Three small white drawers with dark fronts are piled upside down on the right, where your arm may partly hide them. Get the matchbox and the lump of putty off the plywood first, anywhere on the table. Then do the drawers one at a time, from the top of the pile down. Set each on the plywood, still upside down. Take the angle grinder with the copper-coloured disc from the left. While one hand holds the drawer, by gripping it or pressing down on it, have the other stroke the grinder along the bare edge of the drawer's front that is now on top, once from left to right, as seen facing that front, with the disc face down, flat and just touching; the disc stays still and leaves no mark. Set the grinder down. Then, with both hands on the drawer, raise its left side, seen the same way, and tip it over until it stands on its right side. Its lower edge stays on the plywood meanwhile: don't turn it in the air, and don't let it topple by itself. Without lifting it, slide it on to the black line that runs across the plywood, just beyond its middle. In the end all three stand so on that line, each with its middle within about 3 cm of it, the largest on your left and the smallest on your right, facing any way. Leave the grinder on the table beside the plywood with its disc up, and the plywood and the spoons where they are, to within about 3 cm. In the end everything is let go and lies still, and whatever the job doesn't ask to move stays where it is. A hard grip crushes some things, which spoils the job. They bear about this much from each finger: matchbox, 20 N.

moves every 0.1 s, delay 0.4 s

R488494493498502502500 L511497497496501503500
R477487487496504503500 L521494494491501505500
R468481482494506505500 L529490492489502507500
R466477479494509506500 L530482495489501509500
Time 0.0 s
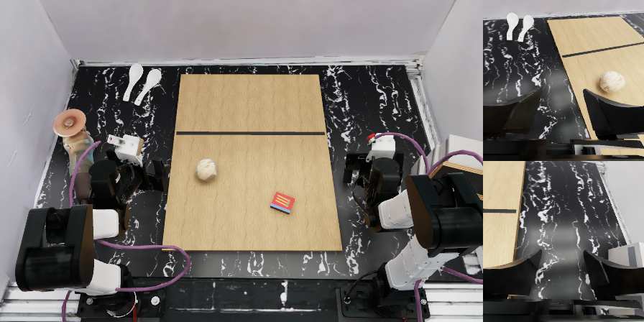C559 R586735387515536592598484491090 L439726384533526591594488470091

R470483477492512507500 L527485495486499510500
R473490476490513506500 L526492491484498511500
R474494473489514505500 L527493489483497511500
R474494473489514505500 L527492487483496511500
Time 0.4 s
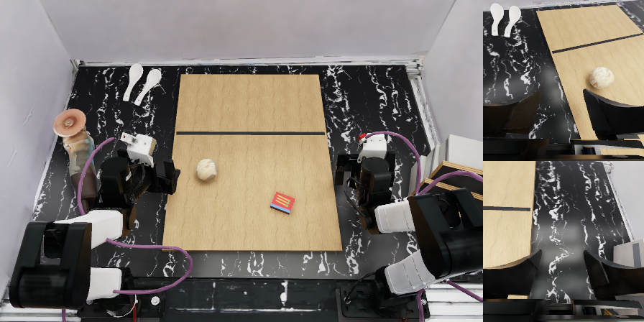C559 R577731384512539591599485493090 L448725381536534587593488466091

R474492473491514505500 L527489488484496510500
R474491473492515505500 L528489489484496510500
R475491473493515504500 L527493488483496510500
R475491473493515504500 L527494487483496510500
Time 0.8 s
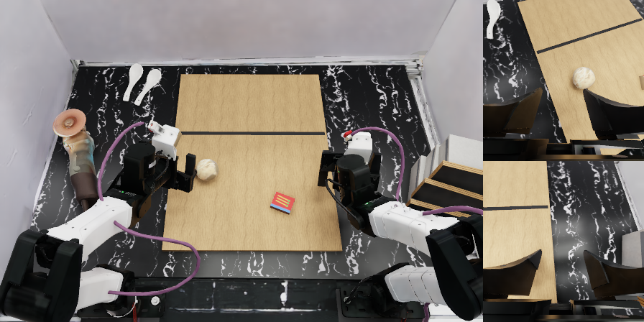C559 R565727378514547587599490489090 L459722379536549580592493462091

R475494473493515503500 L515495490488495508500
R476497472492515502500 L503496495493495505500
R477496472493514502500 L494498498496494503500
R477494473494514502500 L494497501498495502500
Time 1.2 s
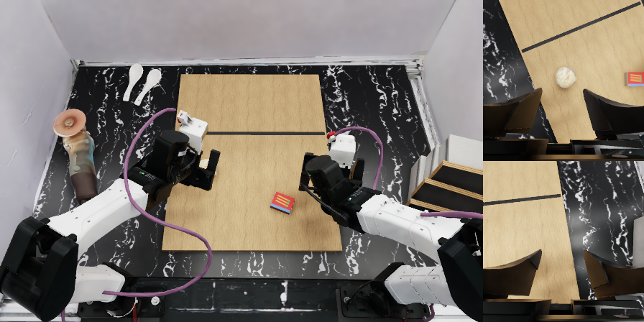C559 R552724371516555582599495484090 L471718376532563571592497461091

R477493474495514502500 L497494504500496500500
R479492476495513501500 L499492506501497499500
R489494482497512499500 L501491506502498499500
R494494484498511498500 L501494505
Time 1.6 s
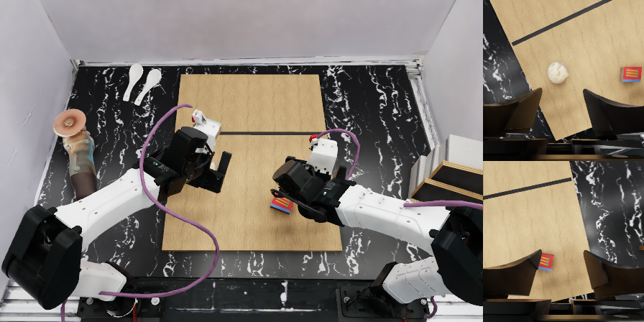C559 R540723363518563576598498478090 L475719372528571565592499462091

R496494486498509498500 L500497503
R494493488499507498500
R494493489499506499500
R496494491499505499500
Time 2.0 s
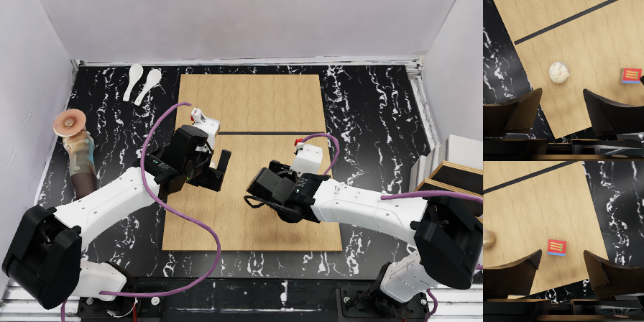C559 R530722357521568570596500471090 L474718373526571566593499464091

R497495491499504498500
R497495492499504498500
R496496492498503498500
R496496492498503498500
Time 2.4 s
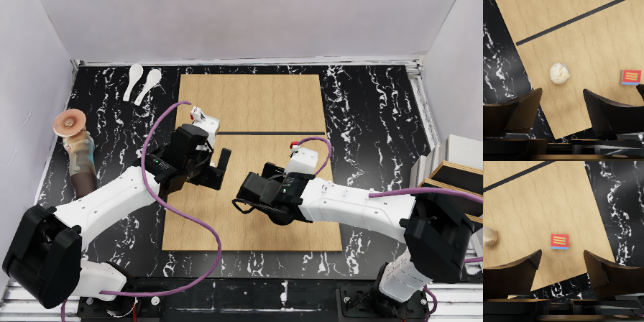C559 R526721354524569568594501466090 L474718373526570566593499465091

R497496493498503498500
R499496494499502498500
R502496495
R504497496
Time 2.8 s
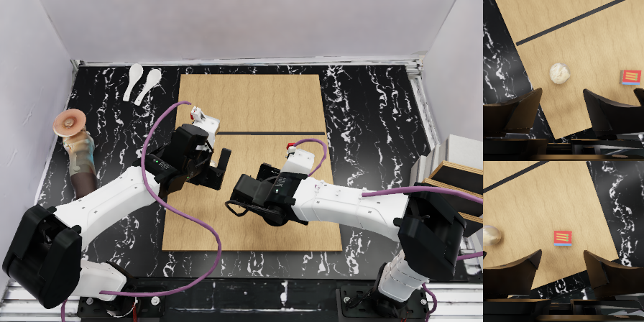C559 R524720353525570567593502464090 L474718373526570566593499465091

R504497497
R503497497
R504497497
R503497498
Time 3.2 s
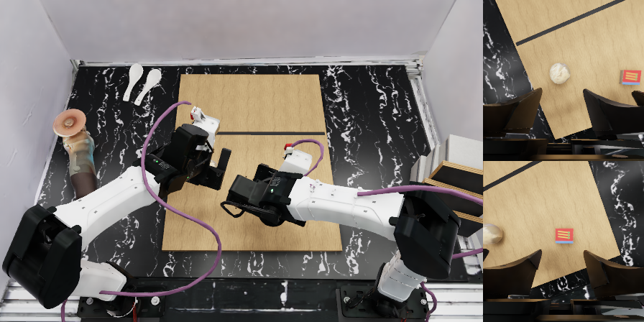C559 R522720352525571565593502462090 L474718373526570566593499465091

R502497499
R502498500
hold
hold
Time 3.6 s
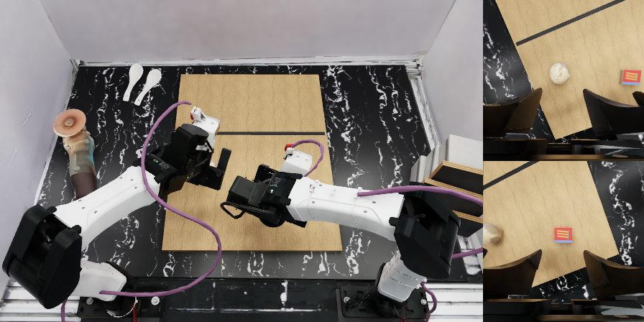C559 R523720351526571565593501462090 L474718373526570566593499465091

hold
hold
hold
hold
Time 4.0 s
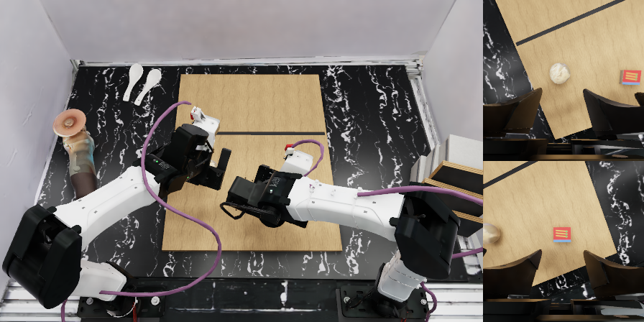C559 R523719351527571565592500462090 L474718373526570566593499465091

hold
hold
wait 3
R500510504493500503495 L500508505492500503495
R500519507487499506495 L500516509485500506495
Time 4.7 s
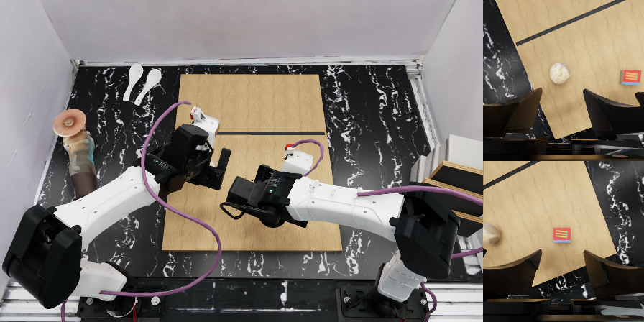C559 R523719351527571565592500462090 L474718373526570566593499465091

R501529510480499509490 L501524513478500508493
R502536511476498510490 L500532508473501510500
R501537507477497509492 L499534500474502509500
R498534503481495509500 L498532496477503508500
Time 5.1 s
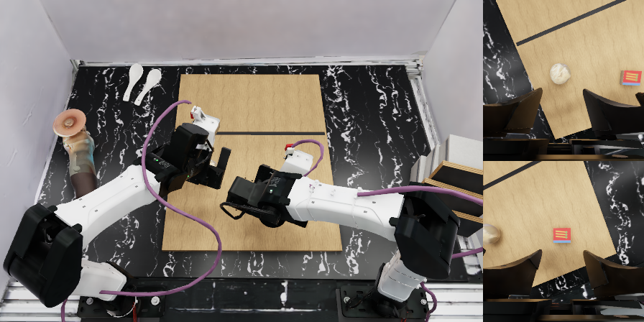C559 R523719351527571565592500462088 L474718375525572565594499465088

R495528500485495508500 L497528491481503506500
R495521499489495507500 L497521491486503505500
R496517500491496506500 L498516492490502503500
R498515499493497505500 L499513493492502503500
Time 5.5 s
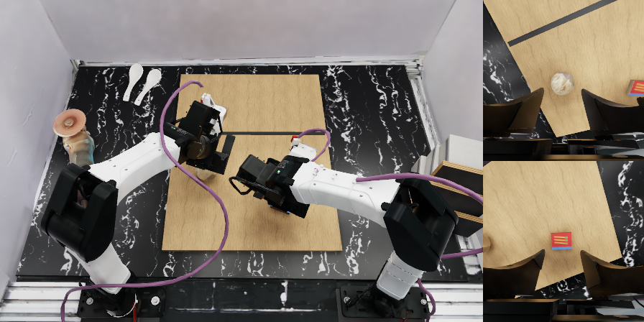C559 R525728356524583551591499459077 L475725382517585550595499468083

R500514500494498504500 L500512495493502502500
R500514500494498504500 L500513496494502502500
R500514500494498504500 L499513495494502502500
R501514500494498504500 L499513495494502502500
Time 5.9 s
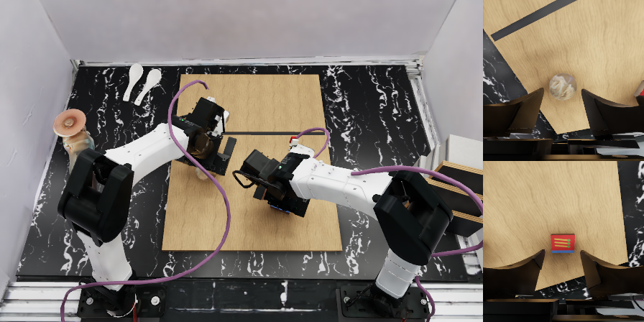C559 R525733357520587545592499461076 L475731382514591540595499467083

R501511499495499503500 L500510495495502501500
R500509499496499503500 L500507495496502501500
R500507498496499503500 L499505494496502501500
R500506498496499503500 L499504494497502501500
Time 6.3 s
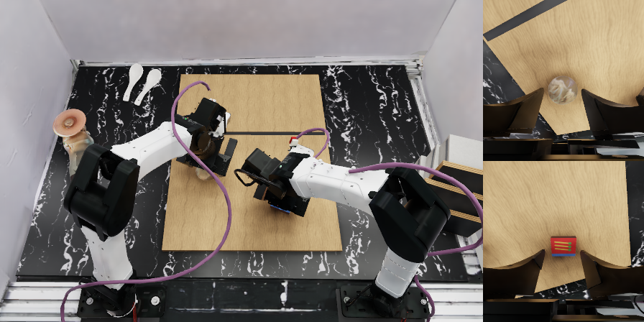C559 R525735358518588543592499462076 L475734383513592537595500467083

R500505497496499503500 L499504494497502501500
R501505497496499503500 L499504494496502501500
R501505497496499502500 L499504494497502501500
R500503498497499502500 L499503495497501501500
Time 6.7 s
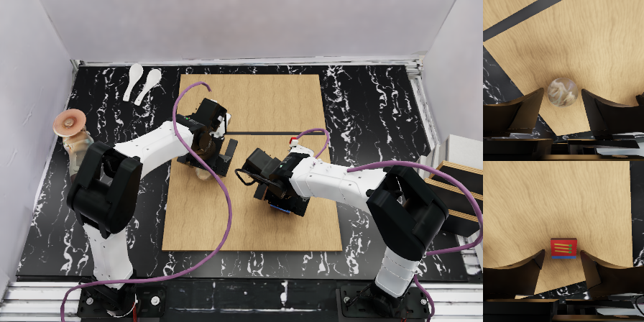C559 R525737358518589543592499462076 L475736383513593536595500467083

R498501499 L499501497
L499501498
hold
hold
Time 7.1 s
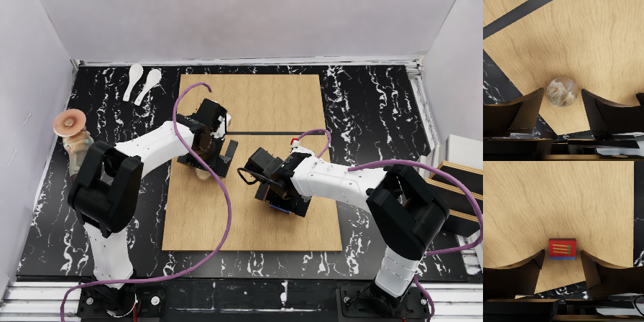C559 R525738358517590540593500462076 L475736382513593534594499466083

hold
hold
R501499500501500499495 L500499501500500500495
R501500500501500499495 L500499501500500500495
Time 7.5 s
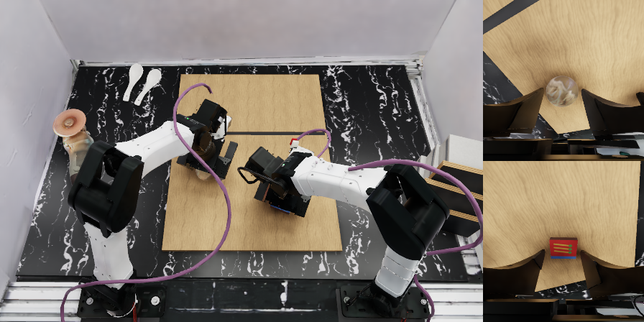C559 R525738358515591539593501463076 L475737381513594532594499466083

R501500500501500499490 L500499501500500500490
R501499500501500499490 L500500500500500500490
R501499501501500499490 L500500499500500500490
R501499501501500499490 L500500499500500500490
R501499501501500499490 L500501499500500500490
R501499501501500499490 L500501499500500500490
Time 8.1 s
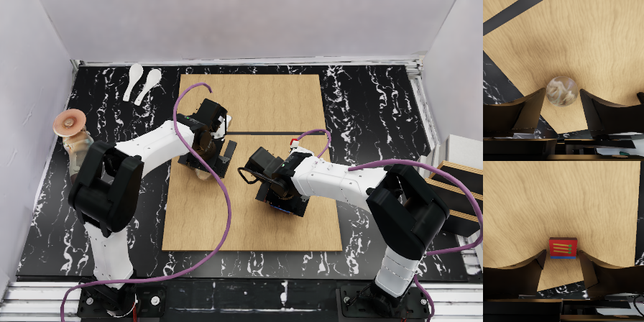C559 R525738357515591539593500463067 L475736382513594533594499466074

R500499501501500500494 L500500499500500500490
L500501499500500500490
L500500499500500500490
L500501499500500500491
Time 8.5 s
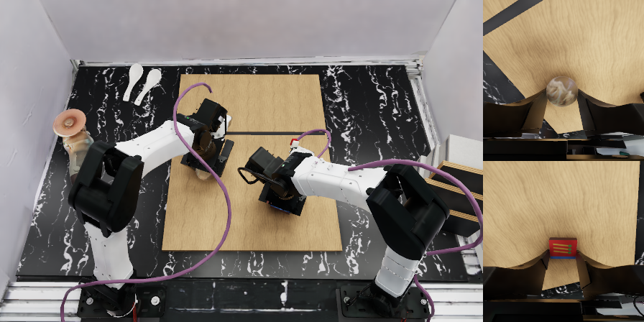C559 R525738358515591539593500463054 L475736382513594533594499466060

R500499500500500500506 L500501499500500500491
L500501500500500500495
L500501499500500500495
R503481501500502500500 L496481496500500500495
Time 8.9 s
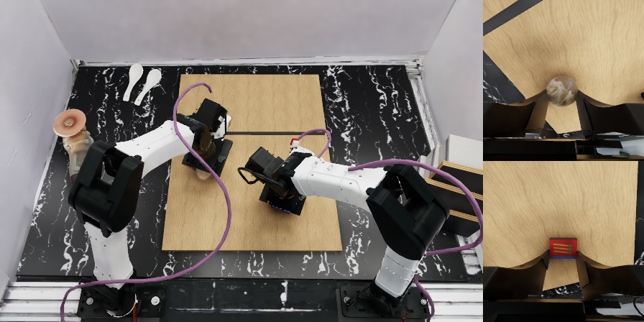C559 R525738358516591539593500463053 L475736382513594533594499466054

R507462502500503500500 L493462492500500500505
R520460507500504501500 L483461482
R530463514502506502500 L474461475
R541473516501507502500 L468467471504500498500
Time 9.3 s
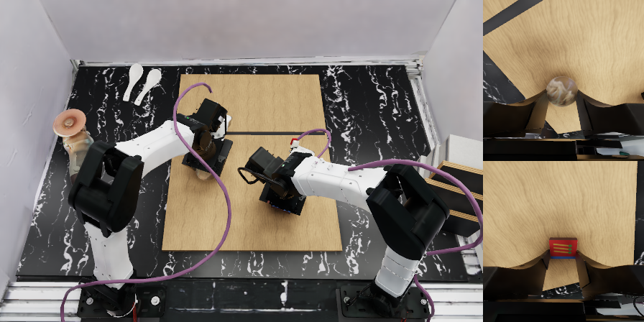C559 R525738358516591539593500463053 L475736382513594533594499466054

R532485509499504500500 L473480474
R532495506498502499500 L474491472
R533498506498501499500 L475496472
R540498510498502500500 L469498467
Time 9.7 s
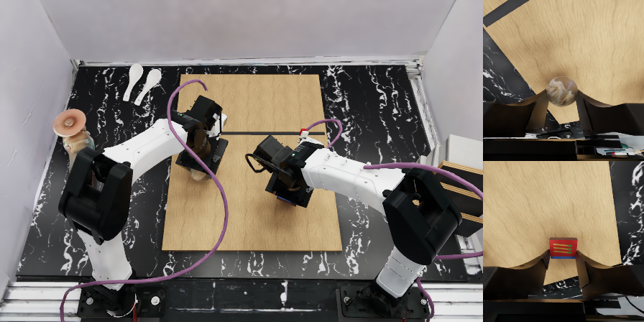C559 R531730361517590540591501458053 L471729377512594531594499466054

R531494512500502502500 L475493476503501499500
R527493513501501504500 L476491478504501498500
R526495513501500504500 L475493476503502499500
R532496515501501504500 L470497469
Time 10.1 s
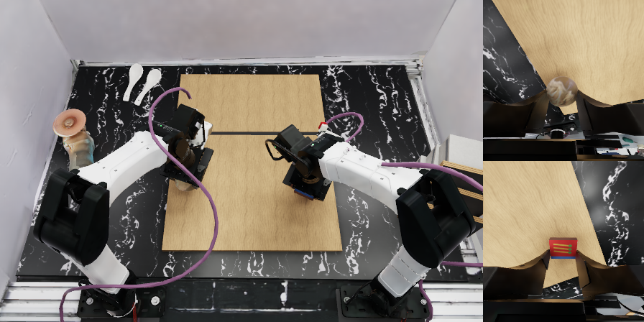C559 R542729364522590537588497453053 L462728368511595530594499467054

R526496513501501504500 L476496475
R525495514502500504500 L476496474
R524495515502500504500 L475498472
R531495517502501504500 L469501466
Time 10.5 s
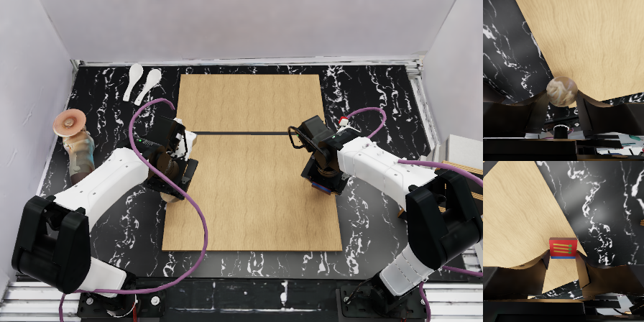C559 R554729368525590535586496449053 L453727360512594531594499467054

R526495515502501504500 L475500471
R523499515502500504500 L477503471
R521503515502499504500 L478507471500504500500
R523506516502500504500 L476511469499503500500
